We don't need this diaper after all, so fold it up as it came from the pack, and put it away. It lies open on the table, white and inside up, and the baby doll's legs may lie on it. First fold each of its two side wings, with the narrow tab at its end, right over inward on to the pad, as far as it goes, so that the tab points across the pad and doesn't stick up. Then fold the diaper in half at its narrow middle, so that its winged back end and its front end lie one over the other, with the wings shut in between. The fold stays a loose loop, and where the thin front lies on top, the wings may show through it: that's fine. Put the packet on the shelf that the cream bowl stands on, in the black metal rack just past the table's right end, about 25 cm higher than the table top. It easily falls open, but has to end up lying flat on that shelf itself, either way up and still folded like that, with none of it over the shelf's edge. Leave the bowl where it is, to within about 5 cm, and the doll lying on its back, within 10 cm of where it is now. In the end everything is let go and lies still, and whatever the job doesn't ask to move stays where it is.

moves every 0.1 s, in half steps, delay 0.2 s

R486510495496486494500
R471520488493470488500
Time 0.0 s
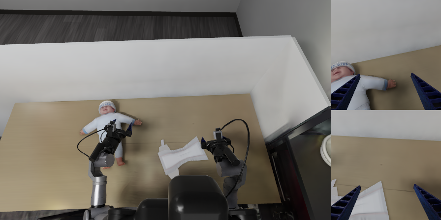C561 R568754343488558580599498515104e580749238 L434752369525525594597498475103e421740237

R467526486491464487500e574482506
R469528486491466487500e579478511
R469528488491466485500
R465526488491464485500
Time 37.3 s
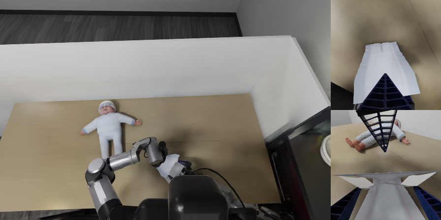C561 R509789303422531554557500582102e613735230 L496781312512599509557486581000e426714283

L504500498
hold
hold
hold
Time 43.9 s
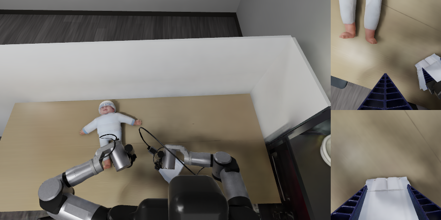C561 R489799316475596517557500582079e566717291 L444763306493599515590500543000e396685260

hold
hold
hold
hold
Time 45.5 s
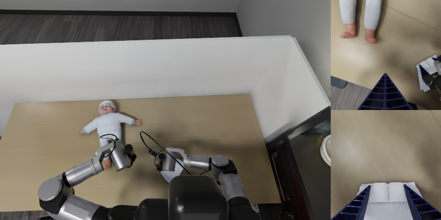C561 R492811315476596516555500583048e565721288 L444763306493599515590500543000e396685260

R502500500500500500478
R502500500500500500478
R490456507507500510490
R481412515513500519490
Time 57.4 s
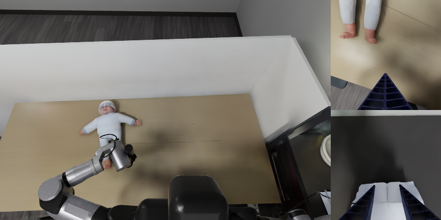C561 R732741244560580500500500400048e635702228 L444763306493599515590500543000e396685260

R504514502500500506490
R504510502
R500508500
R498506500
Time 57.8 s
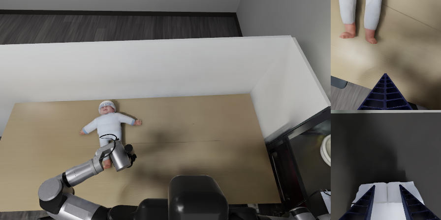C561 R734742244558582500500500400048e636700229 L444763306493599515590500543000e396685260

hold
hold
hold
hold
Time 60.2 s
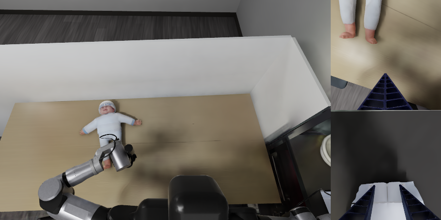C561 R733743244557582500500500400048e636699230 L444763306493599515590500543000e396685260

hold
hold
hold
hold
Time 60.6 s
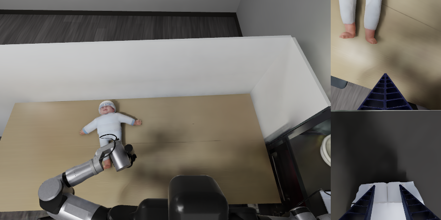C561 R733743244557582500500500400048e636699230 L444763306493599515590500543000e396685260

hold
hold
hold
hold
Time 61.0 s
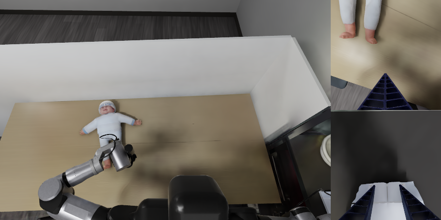C561 R733743244557582500500500400048e636699230 L444763306493599515590500543000e396685260

R500500500500500500531
R500500500500500500531
R500500500500500500524
R500500500500500500506
hold
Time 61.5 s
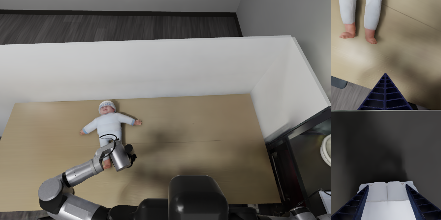C561 R733743244557582500500500400077e636699230 L444763306493599515590500543000e396685260

hold
hold
R490460501500500496500
R478422501500500492500
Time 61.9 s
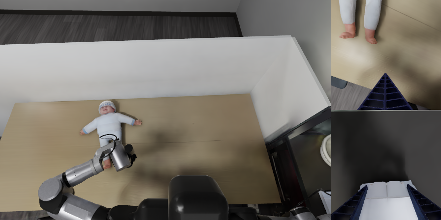C561 R733743244557582500500500400078e636699229 L444763306493599515590500543000e396685260

R478396501501498488500
R476400499501500488500
R488440499500500492500
R498478500
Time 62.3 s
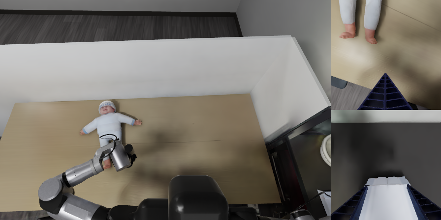C561 R728726245562579501501500400078e635700227 L444763306493599515590500543000e396685260

hold
hold
hold
hold
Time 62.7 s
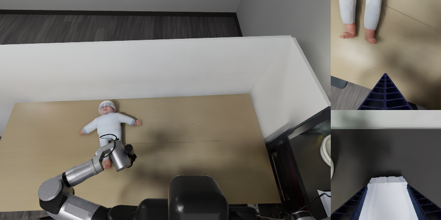C561 R728724245563578501501500400078e635699226 L444763306493599515590500543000e396685260

hold
hold
hold
hold
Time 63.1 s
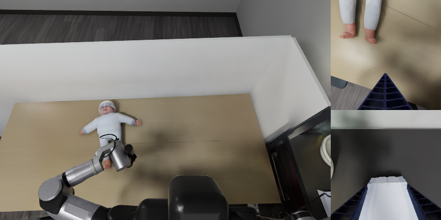C561 R728724245563578501501500400078e635699226 L444763306493599515590500543000e396685260

hold
hold
hold
hold
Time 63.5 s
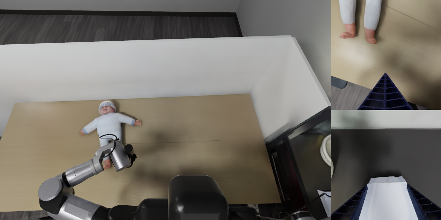C561 R728723245563578500501500400078e635699226 L444763306493599515590500543000e396685260

hold
hold
hold
hold
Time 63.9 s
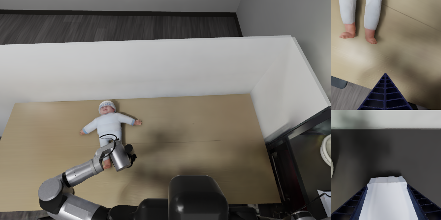C561 R728723245563578500501500400078e635699226 L444763306493599515590500543000e396685260

done
